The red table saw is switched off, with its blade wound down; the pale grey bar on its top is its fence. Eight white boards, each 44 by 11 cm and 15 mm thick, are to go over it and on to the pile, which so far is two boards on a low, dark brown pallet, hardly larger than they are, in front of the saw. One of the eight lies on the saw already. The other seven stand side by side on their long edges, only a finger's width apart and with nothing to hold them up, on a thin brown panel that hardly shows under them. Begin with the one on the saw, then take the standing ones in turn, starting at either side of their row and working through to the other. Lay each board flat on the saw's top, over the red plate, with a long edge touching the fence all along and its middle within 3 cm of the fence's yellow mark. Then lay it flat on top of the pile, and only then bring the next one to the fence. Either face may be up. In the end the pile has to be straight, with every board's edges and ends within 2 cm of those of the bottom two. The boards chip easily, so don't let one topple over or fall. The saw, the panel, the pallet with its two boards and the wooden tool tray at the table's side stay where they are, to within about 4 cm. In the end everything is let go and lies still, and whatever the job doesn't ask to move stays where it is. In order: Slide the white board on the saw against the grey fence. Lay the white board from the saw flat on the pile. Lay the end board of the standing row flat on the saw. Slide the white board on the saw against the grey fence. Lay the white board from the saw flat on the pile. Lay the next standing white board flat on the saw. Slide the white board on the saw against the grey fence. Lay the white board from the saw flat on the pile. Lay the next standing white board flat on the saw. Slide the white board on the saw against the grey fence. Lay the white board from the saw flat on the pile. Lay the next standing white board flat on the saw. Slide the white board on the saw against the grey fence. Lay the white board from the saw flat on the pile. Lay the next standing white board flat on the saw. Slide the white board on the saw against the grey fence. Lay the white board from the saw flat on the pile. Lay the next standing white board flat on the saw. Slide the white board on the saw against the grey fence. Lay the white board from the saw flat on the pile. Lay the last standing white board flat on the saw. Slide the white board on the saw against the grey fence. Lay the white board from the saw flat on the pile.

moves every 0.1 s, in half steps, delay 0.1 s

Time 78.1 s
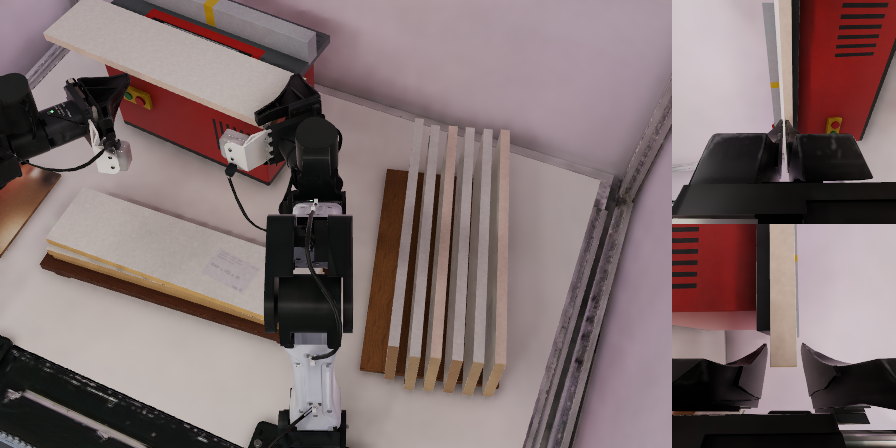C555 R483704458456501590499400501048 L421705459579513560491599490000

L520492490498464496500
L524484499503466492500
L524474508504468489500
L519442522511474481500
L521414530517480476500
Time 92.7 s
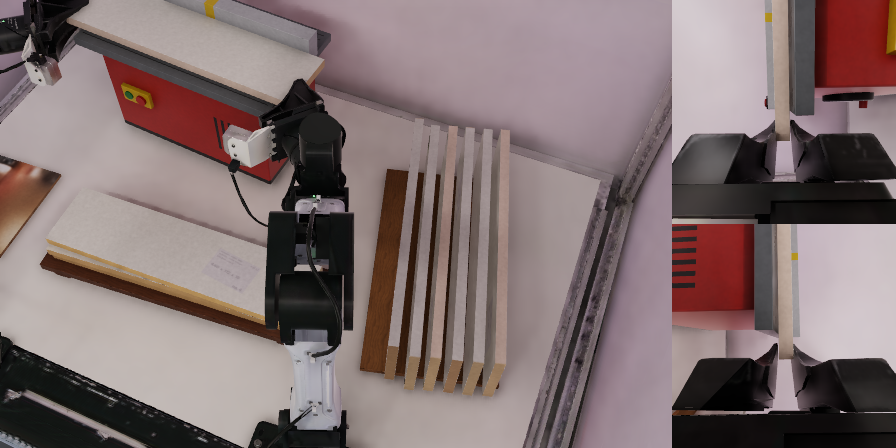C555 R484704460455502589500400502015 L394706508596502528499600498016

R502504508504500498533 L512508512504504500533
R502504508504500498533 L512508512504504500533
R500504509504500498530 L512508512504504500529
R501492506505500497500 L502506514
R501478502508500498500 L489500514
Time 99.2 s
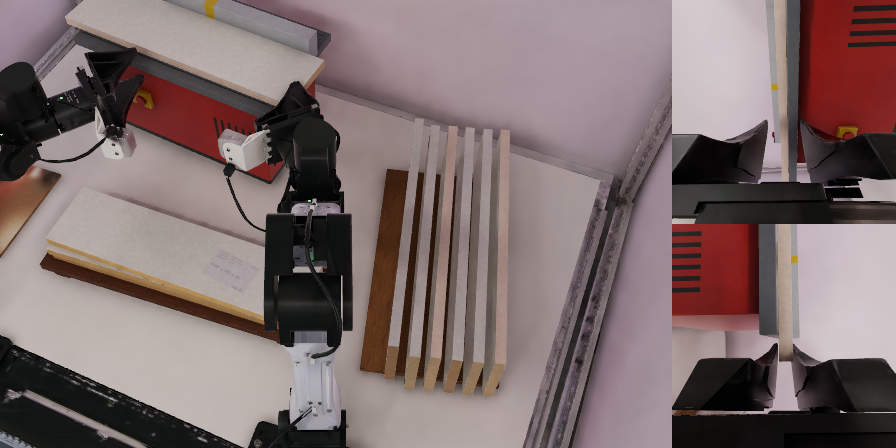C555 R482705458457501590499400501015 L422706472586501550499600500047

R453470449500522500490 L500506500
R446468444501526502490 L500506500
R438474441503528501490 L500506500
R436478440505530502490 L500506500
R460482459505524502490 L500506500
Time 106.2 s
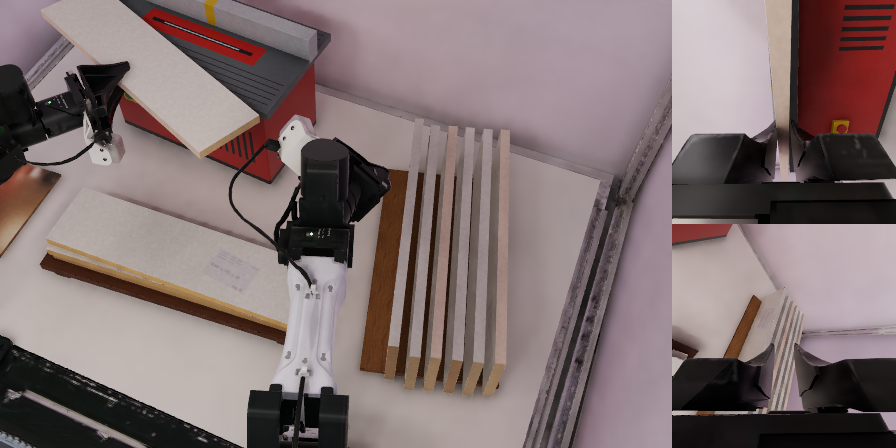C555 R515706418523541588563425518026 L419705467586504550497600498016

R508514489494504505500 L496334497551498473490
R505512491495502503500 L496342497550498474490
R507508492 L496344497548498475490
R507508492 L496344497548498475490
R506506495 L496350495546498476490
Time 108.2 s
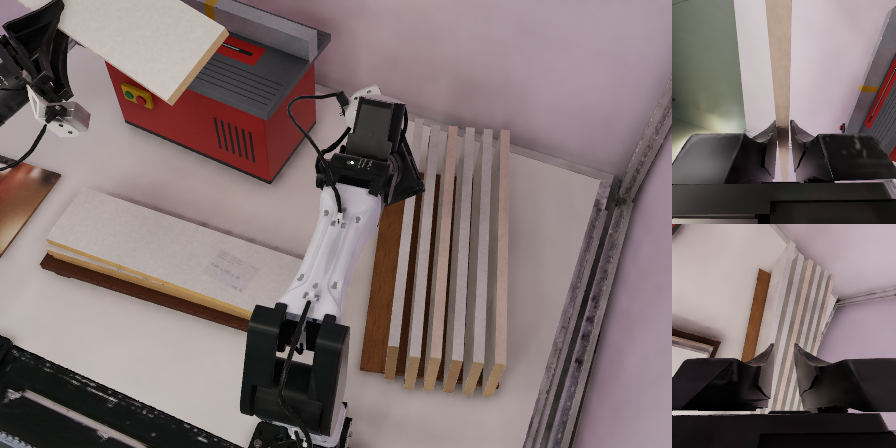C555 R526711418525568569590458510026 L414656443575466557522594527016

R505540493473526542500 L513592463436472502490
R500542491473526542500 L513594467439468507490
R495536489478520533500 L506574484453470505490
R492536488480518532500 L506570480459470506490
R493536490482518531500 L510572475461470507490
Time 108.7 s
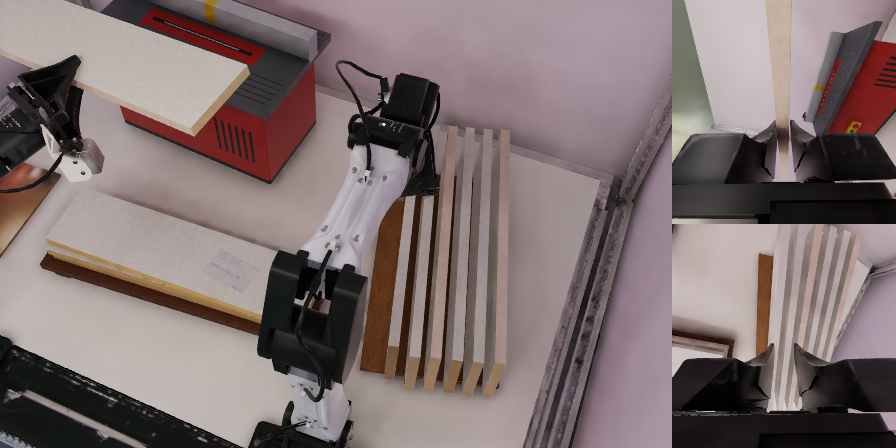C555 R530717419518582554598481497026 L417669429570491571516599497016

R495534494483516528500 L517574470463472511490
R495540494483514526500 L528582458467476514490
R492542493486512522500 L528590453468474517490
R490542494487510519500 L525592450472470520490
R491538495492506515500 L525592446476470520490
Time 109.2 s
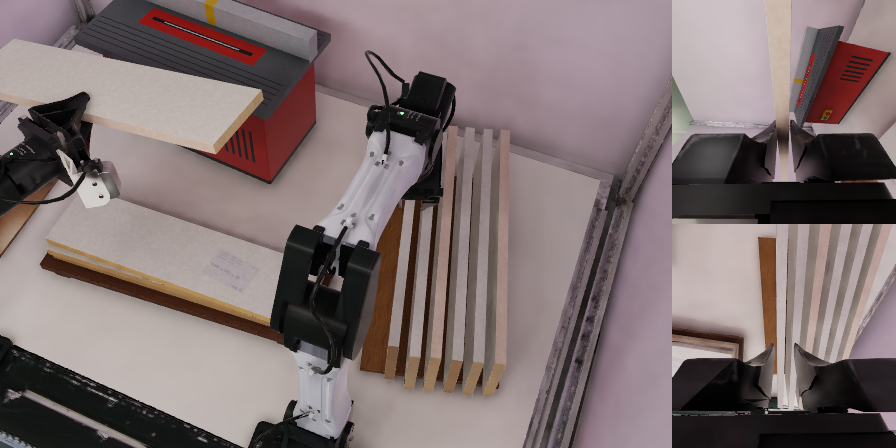C555 R530723419511588547599494488026 L422678419562508578511598481016

R494538496492504511500 L524592444484468521490
R494536496493502508500 L519592447488468521490
R493536495494500505500 L518594449496468520490
R495536494494500505500 L517598452502470517490
R495534494495498504500 L513594458506470517490
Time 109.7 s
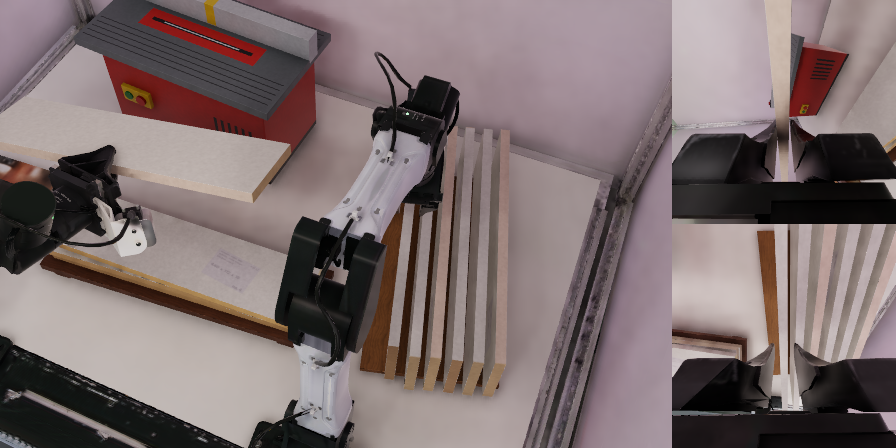C555 R530726418509589544599498486026 L429690406556521580504596473016

R496528497 L510598466510472515490
R496524497 L507598472514474511490
R496522497 L495584485515476508490
R496522495 L487584495520476508490
R496522495 L481592502521478507490
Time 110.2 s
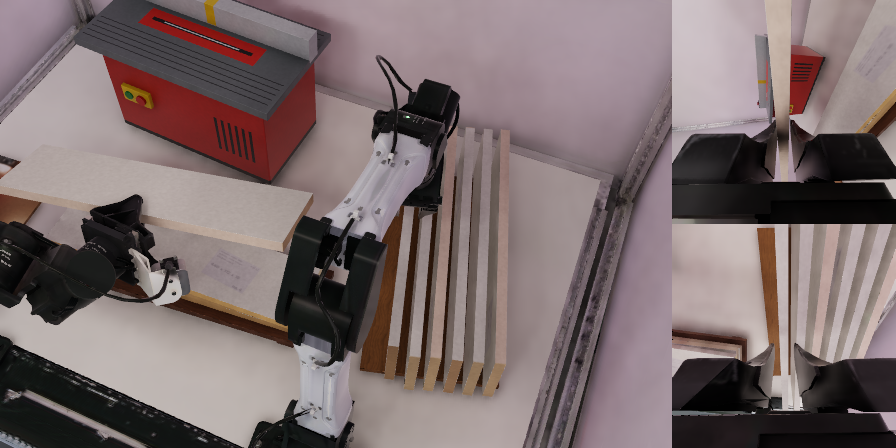C555 R530727419508589545599498486026 L436703398553524581502595470016

R496520495 L477598507522478509490
R499512498 L472604507524480513490
R500506500 L472598507521482512490
L470592508522482509490
L467590509522482509490
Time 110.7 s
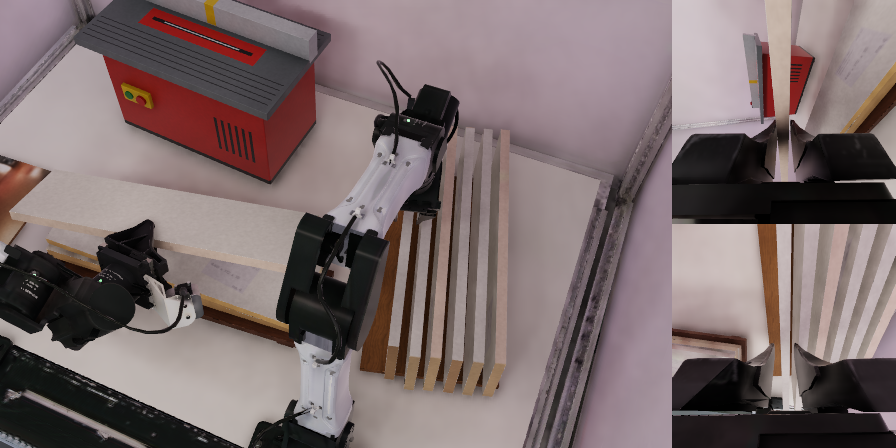C555 R529730418507590543599500486026 L437715397551523583503596472016

L467592509523482511490
L465596506524486513490
L465596506525488515490
L464592504524490517490
L464582504524492517490
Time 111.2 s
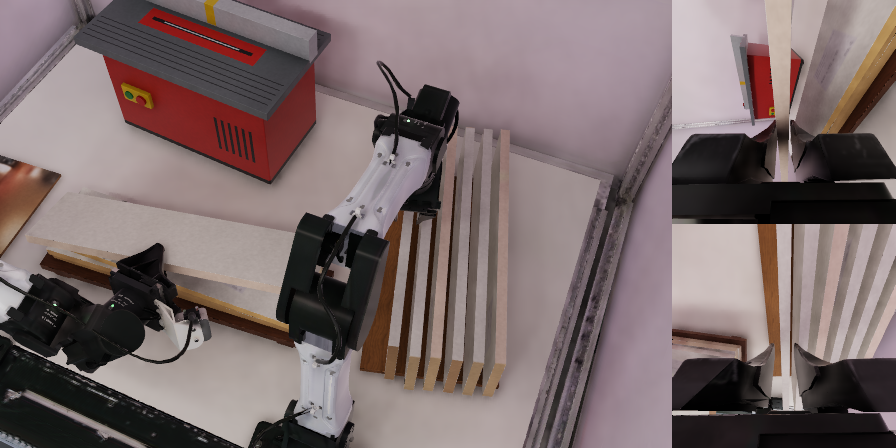C555 R529730418507590543599499486026 L438728396553521582504596473016

L463572507524492517490
L460558510523490516490
L460554513524490517490
L460552513522490518490
L457554512522490518490
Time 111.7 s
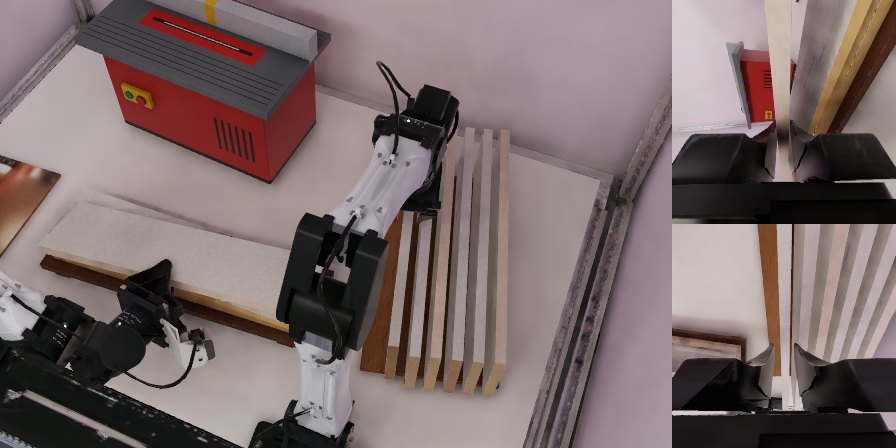C555 R529730418507590543599499486026 L440735394556518581503597476016

L455556513522490518490
L455556513520490519490
L455554513519490517490
L457554512519490516490
L456550514516490515490
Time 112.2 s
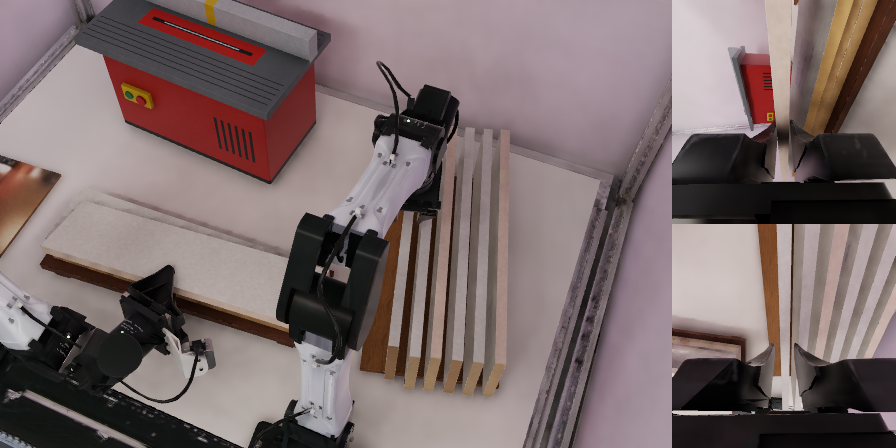C555 R529730418507590543599499486026 L440737393557516581501598481016

L456548514514490515490
L456542514513488514490
L456542514511488514490
L454544515511488514490
L454544515512488516490
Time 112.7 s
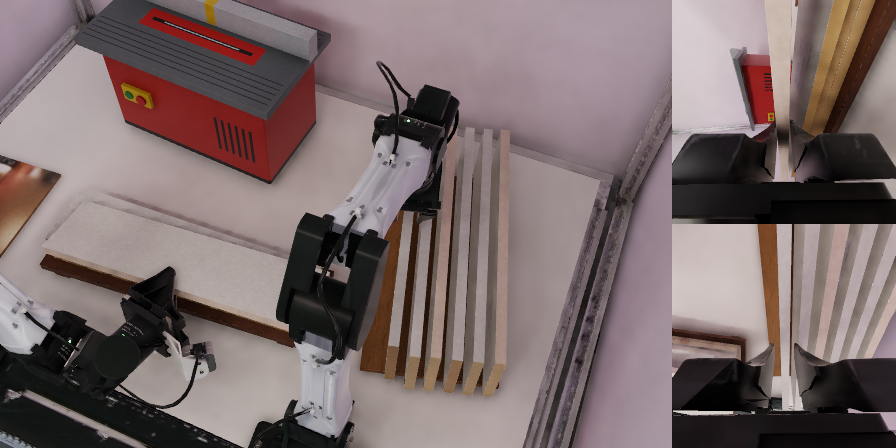C555 R529730418507590543599499486026 L440738393557514581500598482016

L457540516511490514490
L467526514509490509490
L480508510504492500490
L490508507
L495506504
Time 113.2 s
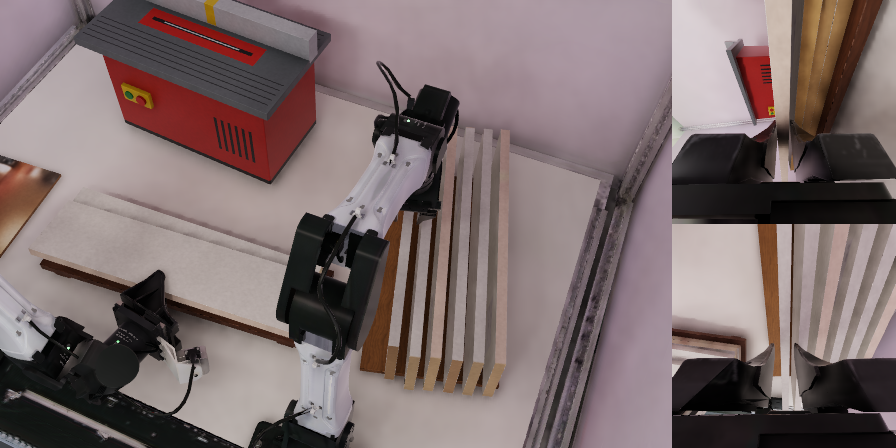C555 R529730418507590543599499486026 L435743395553513584496599487016

L499504503
L501504502
L500504500
L500504500
L500504500
L500504500
L500504500
L500504500
L500504500
L500504500
L500510500499502503538
L500516500499502503538
L502520499499502503533
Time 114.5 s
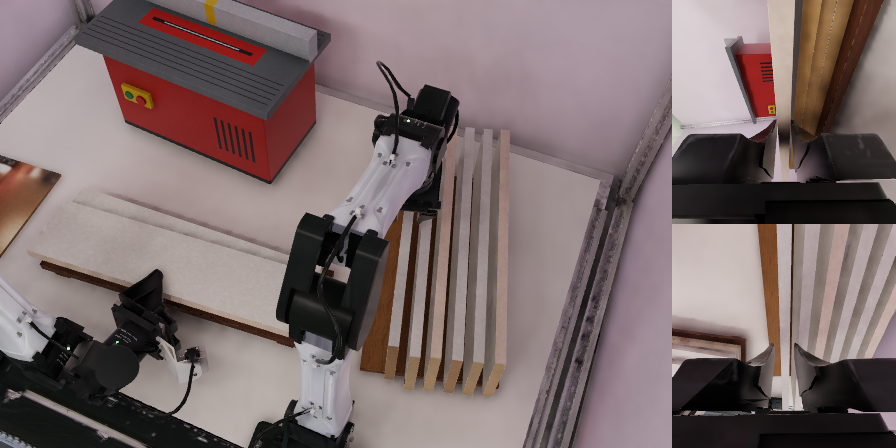C555 R529730418507590543599499486026 L434743395552513584496599487034

L507518497
L507512497
L507506497
L507500488
L505500478
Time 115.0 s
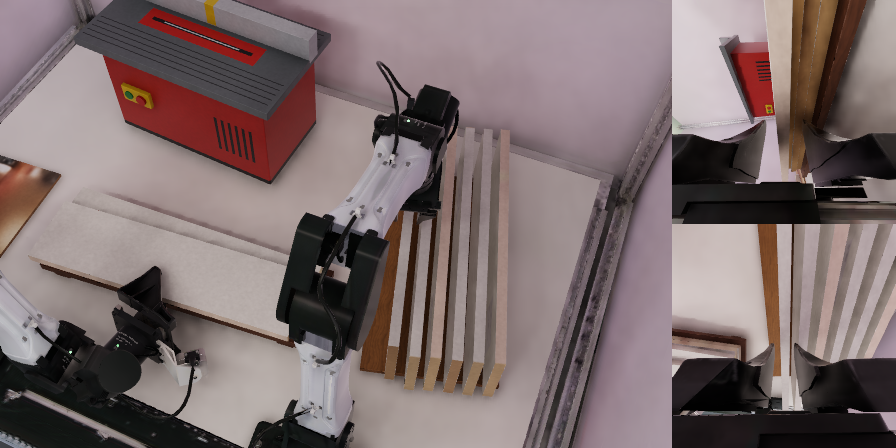C555 R529730418507590543599499486026 L434746395552513585496599487052

L504500458
L505500436
L510494433
L507494446
L498502472503498507460
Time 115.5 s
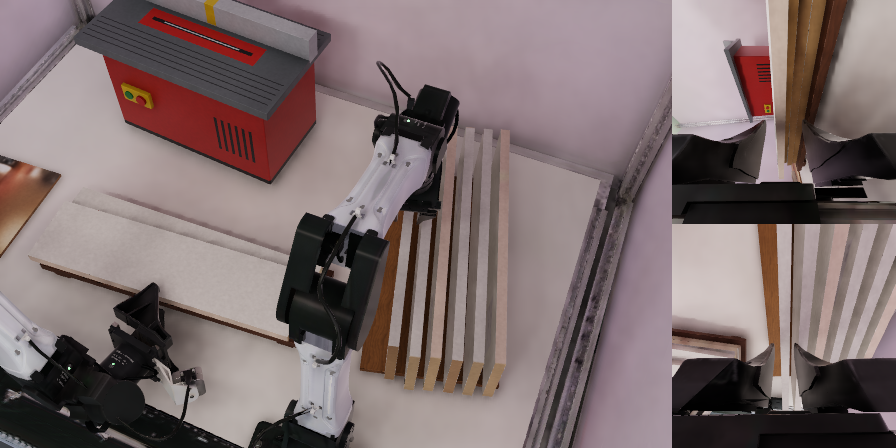C555 R529730418507590543599499486026 L435746385554513583499599485052

L496506491505496511460
L497504495504498509466
L504496494503500507494
L510490497
L514488502
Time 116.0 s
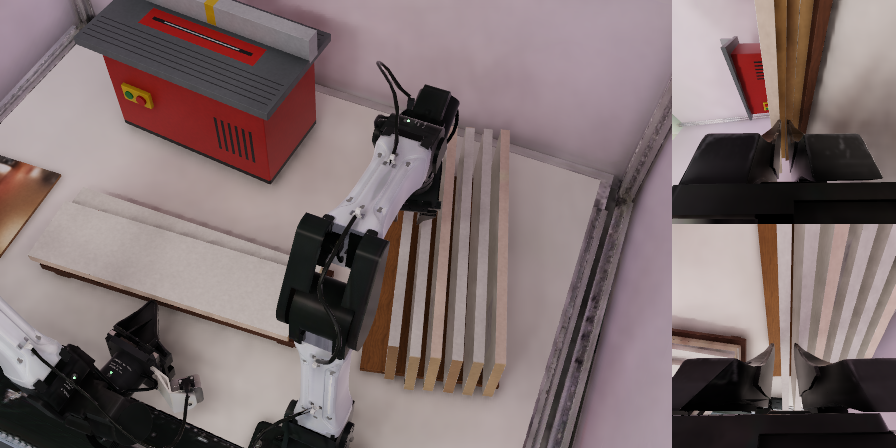C555 R529730418507590543599499486026 L433748386551514585496599486005

L519488517
L522490532
L522492545503500505500
L530490548
L536490543500504504500
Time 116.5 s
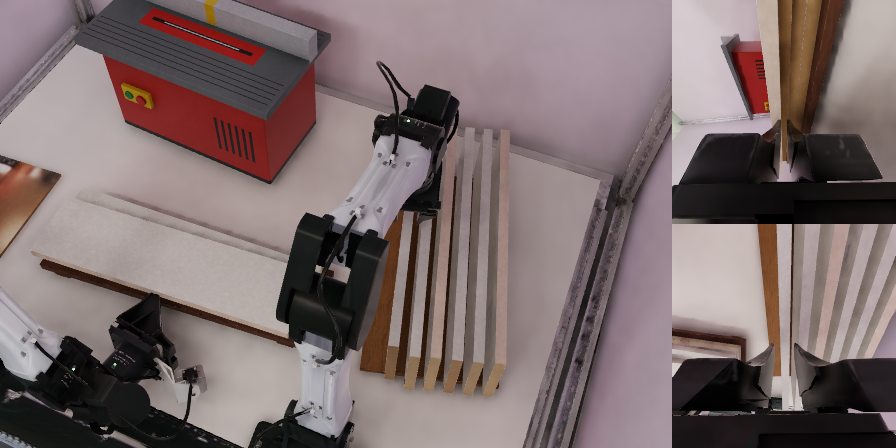C555 R529730418507590543599499486026 L434747391550512586498599487005

L536494538499506507500
L533498526499508507500
L528498517499510507500
R500502500 L524500508499510507500
R500506500498500501500 L520502504500510509500
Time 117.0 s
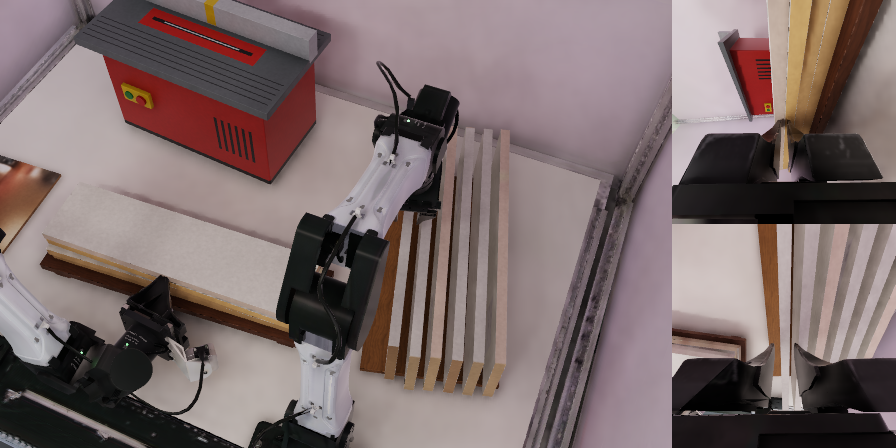C555 R529730418507590543599499486026 L436747396549512586499599487006

R500514500496500502500 L520502504499508507500
R500522500495500503500 L520502504499508507500
R500534500490500503500 L516500497499508507500
R499546503488500503500 L514498491500508509500
R500546504491500504500 L508494480499508507500
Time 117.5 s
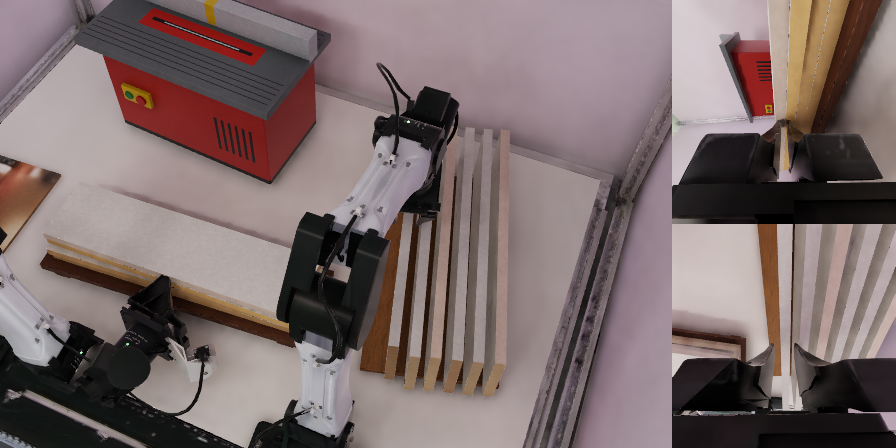C555 R529732418506591541599500486026 L436746396550512586499599487006

R500540504493500503500 L506492475499506507500
R501526506 L504488471498506505500
R502518513 L505482469498506501500
R502518513 L509472467496504497500
R502518513 L510466466497504493500
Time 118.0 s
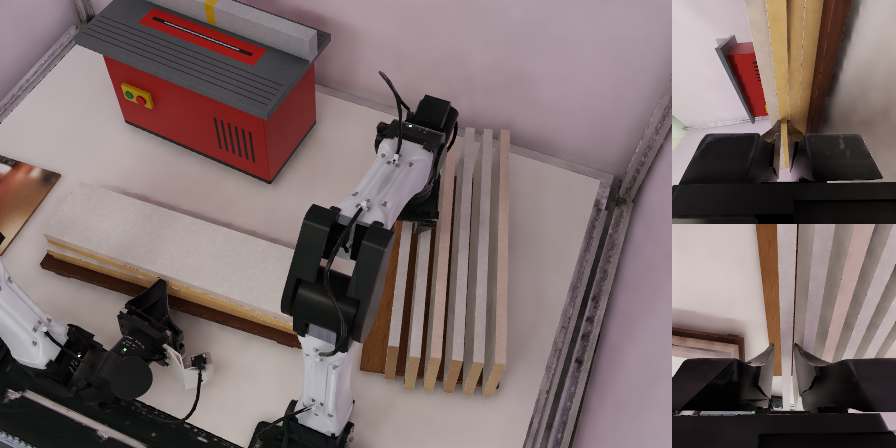C555 R529737417504593537599501486026 L435749395550514585492599488006

R502516514 L509464469497502493500
R502516514 L506464471498500492500
R502514514 L507468477499500494500
R502514513 L507470483499500494500
R502512513 L507470488499500494500
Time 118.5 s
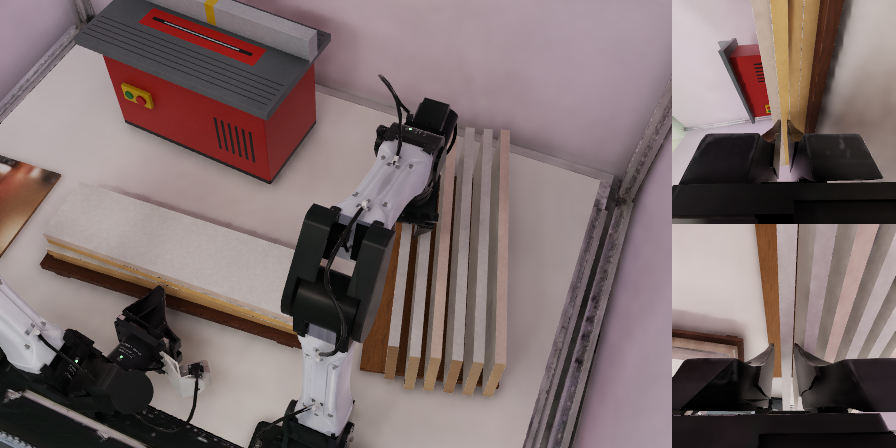C555 R529738417504592538599501486026 L435748391551515585492599487006

R502512513 L509468487498500492500
R502510513 L509468487498500492500
R501510511 L511468486498500492500
R499506507 L512470488498500492500
R500500504 L506482490
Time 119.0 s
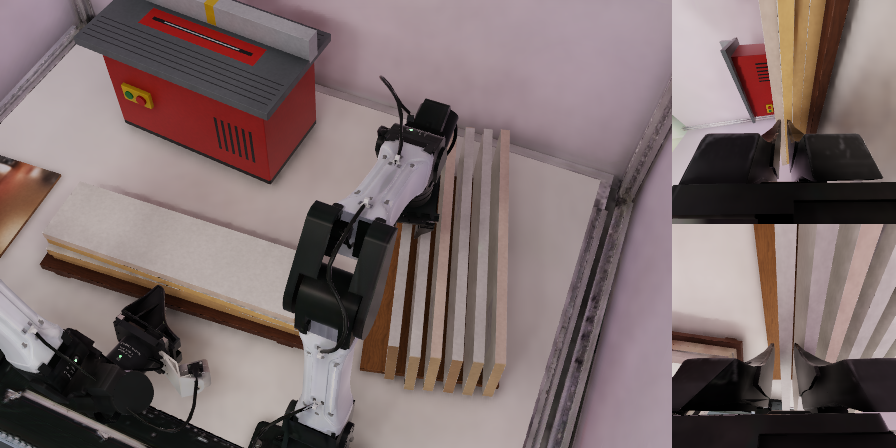C555 R529739418504592538599501486026 L436745390551514585495599487006

L501494497
hold
L498504501
hold
hold
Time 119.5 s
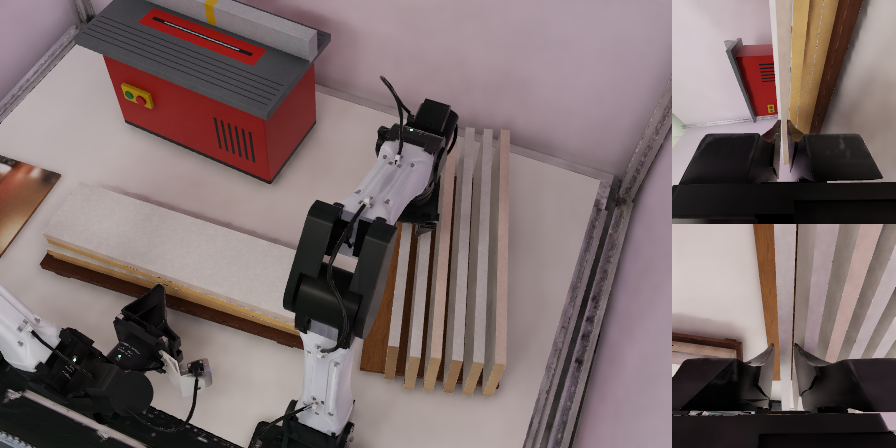C555 R529739418504592538599501486026 L436744390551514585495599487006

hold
R500500500500502500475
R500500500500502500475
R500500500500502500484
R500500500500500500486
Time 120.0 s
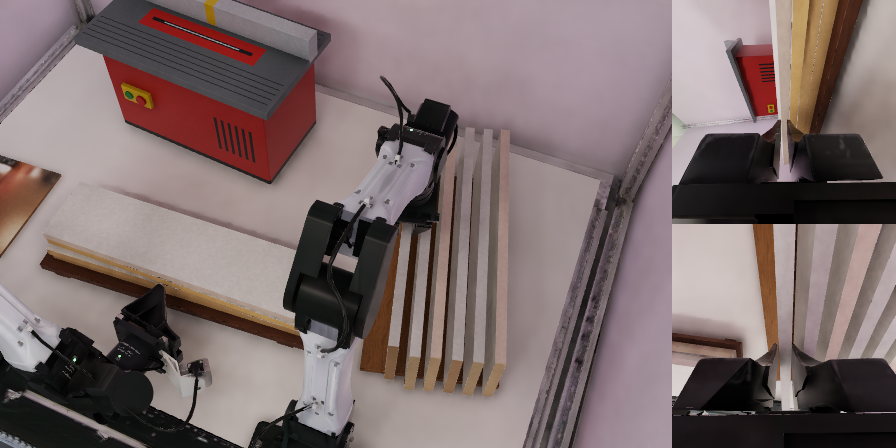C555 R530739418505592538599501486015 L436744390551514585495599487006

R500500500500500500486
R500500500500500500486
R502492504502500499490
R502486508504500498490
R502466517511500495490
R503446525516500492490
R499412531524500486490
R495376536534500479490
R483334535541500469490
R488342530539500470490
R484320523543500466490
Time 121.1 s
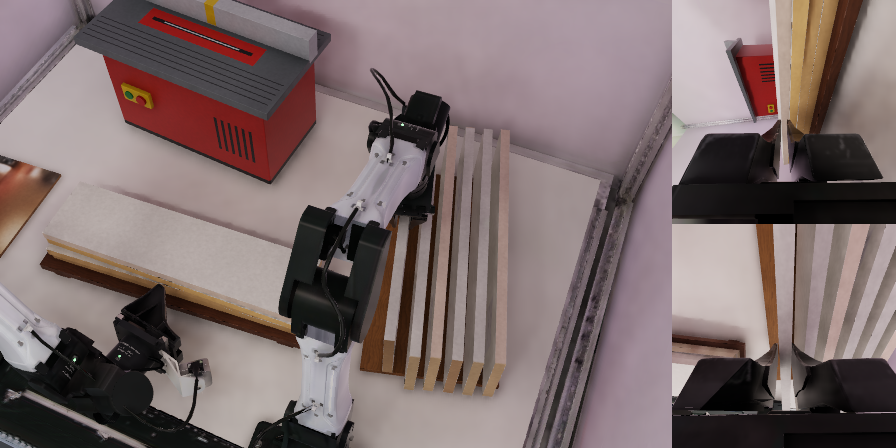C555 R527730420510589544599495486015 L436744390551514585495599487006

R483316515543502460490
R491352509533504467490
R483336506535504461490
R480320505539504457490
R491344504535506461490
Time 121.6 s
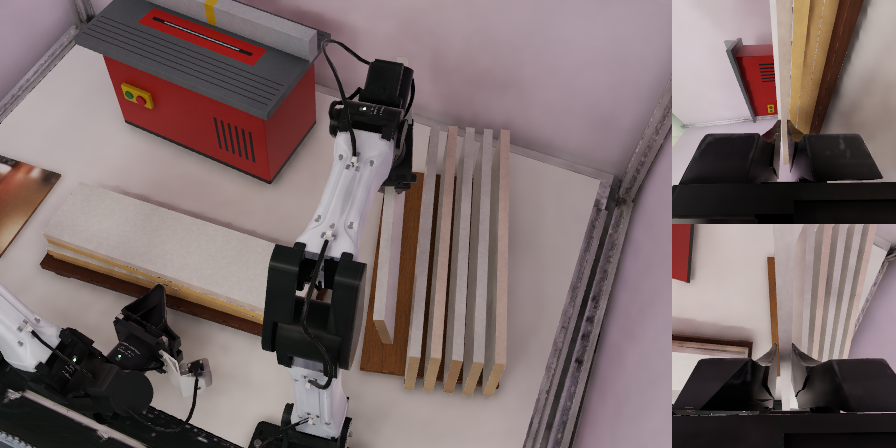C555 R522714421521582553598483487015 L436744390551514585495599487006

R482324504540504459490
R498354501535506467490
R490340498538508459490
R475324499542506453490
R482342495540506459490
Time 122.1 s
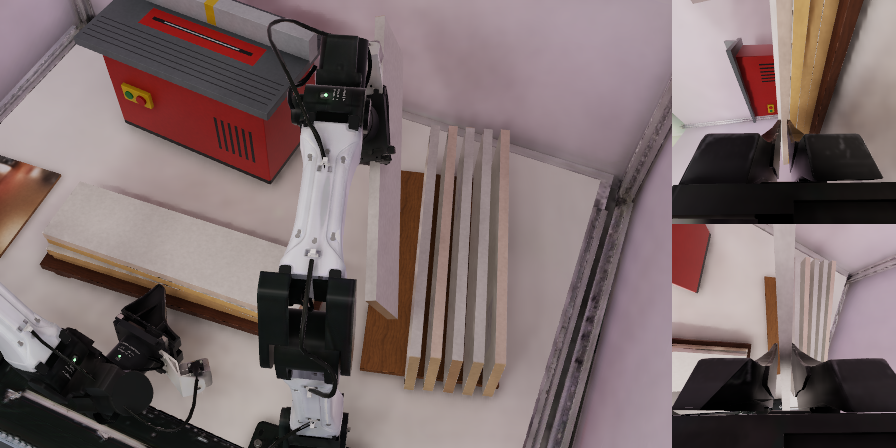C555 R516698422533573560594468488015 L436744390551514585496599487006

R474326497545506454490
R477322493546508452490
R492344493539512457490
R475342499540506454490
R470352501538506449490
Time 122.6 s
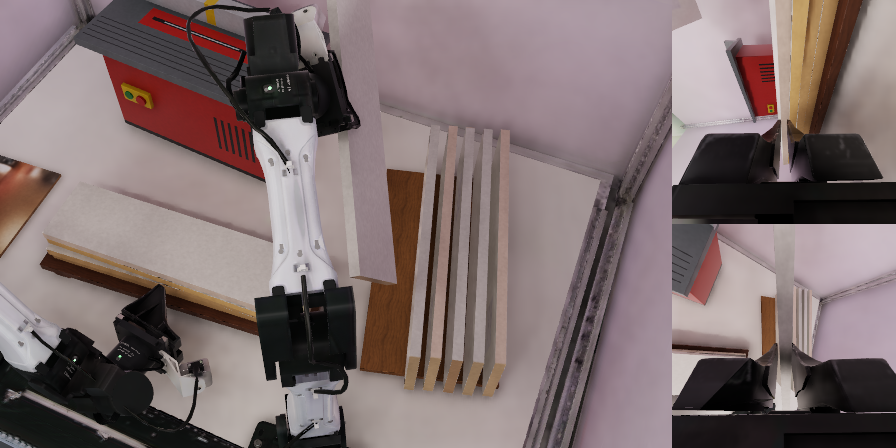C555 R503679424541556572587451488015 L436744390551514585495599487006

R453358509534502442490
R435358518535498439490
R437368526536496445490
R447374528538498451490
R462380523537502458490
